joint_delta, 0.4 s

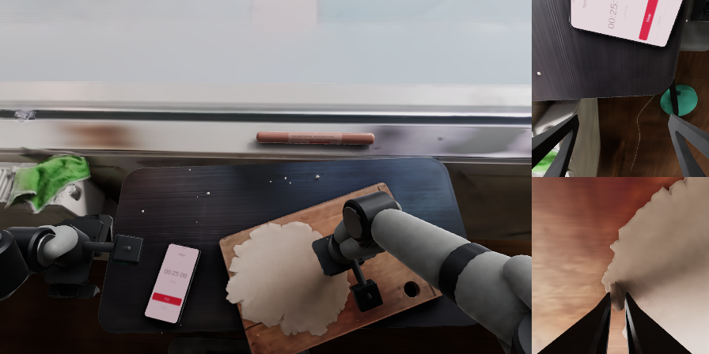R joints -65 52 -92 -88 -89 -47 -12, 341 -259 32, 1 -1 -100, -39 92 -1, 14. L joints -53 73 -76 -141 -7 59 -57, 293 184 134, -3 1 -100, -100 -2 3, 89. Camera 170 -152 750, 45 6 -89, 5 -100 -5

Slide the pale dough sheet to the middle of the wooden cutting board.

R501501501524473499537499 L478492441511397399471500
